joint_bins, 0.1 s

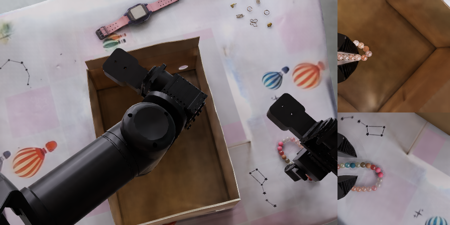R joints -38 -58 82 -106 -90 48 -36, 253 -243 33, 8 3 -100, 49 -87 1, 30. L joints -46 13 -83 -76 130 -14 74, 414 -5 64, 13 4 -99, 60 -80 5, 10. Camera 156 61 966, 28 -9 -96, -29 -96 0

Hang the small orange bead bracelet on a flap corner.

128 128 128 128 128 128 128 78 125 137 125 114 123 133 128 10
